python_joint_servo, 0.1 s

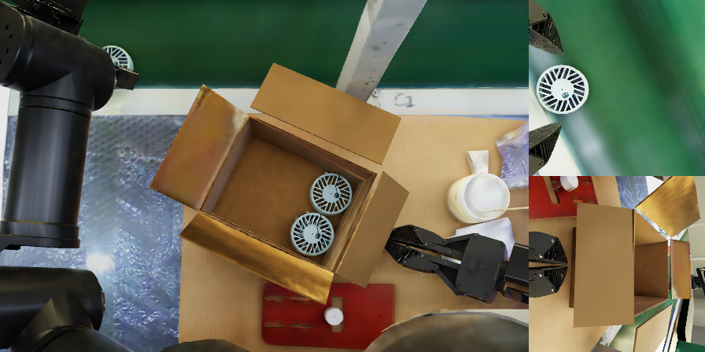R joints 37 -31 26 -126 8 9 31, 170 37 56, 30 84 -45, 93 -36 -5, 0. L joints -19 44 -12 -84 -13 64 -61, 451 472 12, 23 -12 -97, -47 -88 0, 84. Camera 147 203 891, 14 2 -99, 1 -100 -2
right.servo_j([0.653, -0.536, 0.453, -2.193, 0.138, 0.156, 0.547])
right.gripper.move(0.000)
left.servo_j([-0.330, 0.775, -0.207, -1.458, -0.222, 1.120, -1.070])
left.gripper.move(0.084)

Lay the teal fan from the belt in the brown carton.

left.servo_j([-0.341, 0.755, -0.216, -1.418, -0.224, 1.095, -1.054])
left.gripper.move(0.050)
